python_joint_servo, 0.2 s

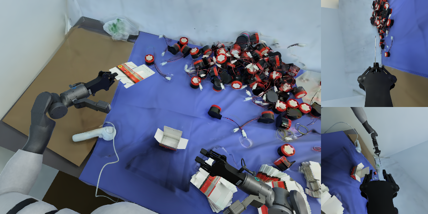R joints -15 47 -7 -117 -11 -49 28, 298 -64 204, 22 97 1, 39 -10 91, 39. L joints 11 46 -19 -98 33 -34 -21, 509 354 203, 87 -46 -16, -17 2 -99, 1. Camera 115 14 807, 45 16 -88, 34 -94 0
right.servo_j([-0.255, 0.812, -0.127, -2.035, -0.198, -0.850, 0.486])
right.gripper.move(0.039)
left.servo_j([0.199, 0.809, -0.326, -1.707, 0.573, -0.590, -0.374])
left.gripper.move(0.001)

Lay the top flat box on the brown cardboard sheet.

right.servo_j([-0.691, 0.810, 0.125, -2.140, -0.291, -0.814, 0.396])
right.gripper.move(0.044)
left.servo_j([0.214, 0.798, -0.367, -1.633, 0.638, -0.516, -0.361])
left.gripper.move(0.000)
